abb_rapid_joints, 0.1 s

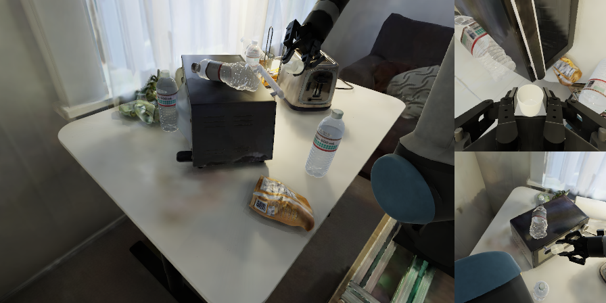R joints -220 -78 97 -57 -56 -24, 451 -18 263, -14 85 -51, -60 -48 -64, 37. Camera 138 570 476, 52 -59 -62, -72 -69 6
MoveAbsJ [-219.5,-78.1,97.1,-57.1,-55.5,-24.0], vmax, fine, tool0;
g_MoveTo 37.5;

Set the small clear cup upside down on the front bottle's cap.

MoveAbsJ [-223.6,-70.4,99.9,-39.0,-59.4,-23.6], vmax, fine, tool0;
g_MoveTo 37.3;
